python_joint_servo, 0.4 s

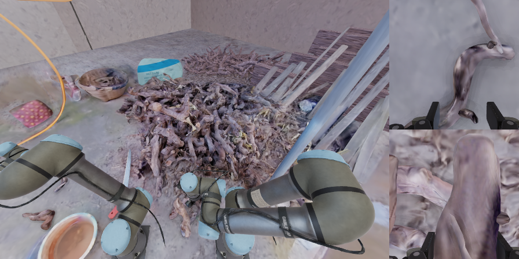R joints -10 -63 -150 -64 82 35, 205 -89 169, 14 -14 -98, 70 -68 20, 67. L joints -18 -128 -79 -66 84 -165, 373 871 165, 6 -9 -99, -83 54 -10, 56. Camera -114 -67 1073, 70 0 -71, 0 -100 0
right.servo_j([-0.172, -1.105, -2.611, -1.124, 1.435, 0.604])
right.gripper.move(0.067)
left.servo_j([-0.322, -2.238, -1.373, -1.148, 1.462, -2.884])
left.gripper.move(0.056)

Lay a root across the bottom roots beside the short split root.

right.servo_j([-0.166, -1.157, -2.647, -1.040, 1.431, 0.610])
right.gripper.move(0.026)
